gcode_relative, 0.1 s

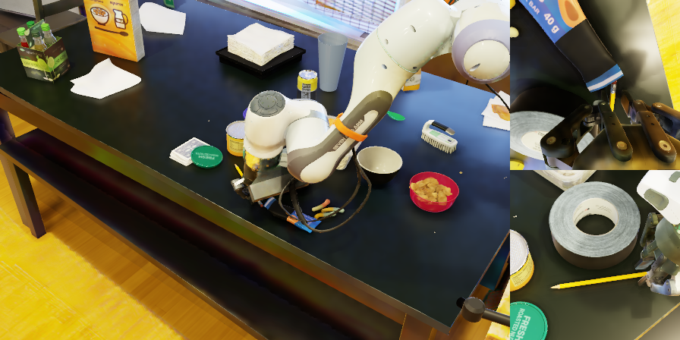R 704 181 15, 20 -20 -96, 56 83 -6, 26. Camera 116 1073 940, 44 -65 -62, -83 -56 0

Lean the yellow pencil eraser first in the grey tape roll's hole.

G91 G1 X0.0 Y0.0 Z0.0 A0.0 B0.0 C0.0 S0.0
